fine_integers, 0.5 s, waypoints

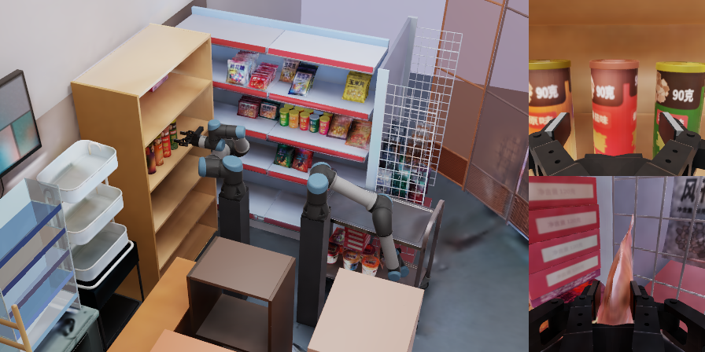R 437 -619 -934, 79 57 -21, 58 -81 0, 28. L 107 671 -159, -2 100 0, 100 2 0, 82. Camera -2856 -1071 2003, 75 30 -59, 37 -93 0
43679,-61910,-93402,-20766,-6683,-16765,2798,10716,67144,-15851,-11957,-12171,-11943,8214

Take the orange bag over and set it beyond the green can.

28373,-65026,-82500,-21795,-8589,-17544,2755,10718,67158,-15865,-11957,-12173,-11949,8228
